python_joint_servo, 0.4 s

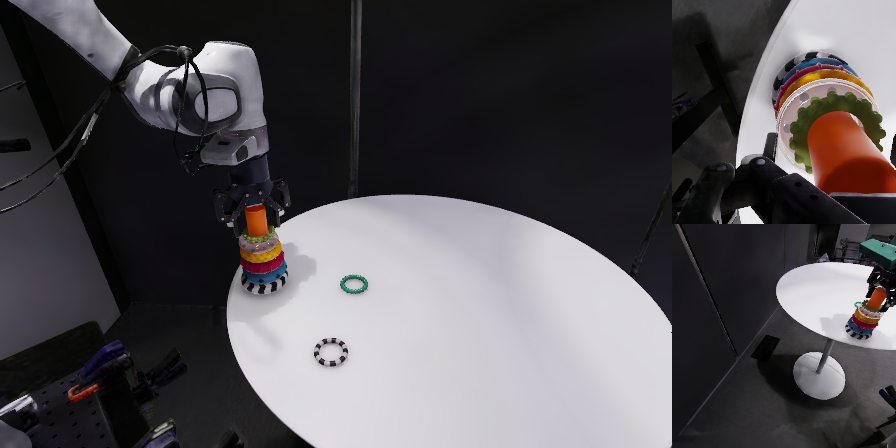R joints 23 4 -14 -136 1 141 117, 501 78 139, 1 1 -100, 95 -31 0, 82. Camera 190 -492 494, 60 64 -48, 72 -69 -2
arm.servo_j([0.402, 0.072, -0.250, -2.367, 0.022, 2.454, 2.042])
arm.gripper.move(0.082)

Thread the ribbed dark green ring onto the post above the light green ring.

arm.servo_j([0.399, 0.075, -0.247, -2.362, 0.023, 2.454, 2.041])
arm.gripper.move(0.081)
